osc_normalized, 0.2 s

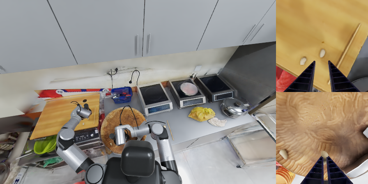R 290 120 179, 26 7 -96, 23 -97 -1, 9. L 501 539 189, 36 35 -87, 70 -71 0, 31. Camera -41 -24 1239, 66 3 -75, 5 -100 1

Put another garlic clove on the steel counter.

[0.001, 0.004, -0.010, 0.005, 0.003, -0.006, 1.00, -0.003, 0.003, -0.001, 0.000, 0.000, 0.000, 0.40]
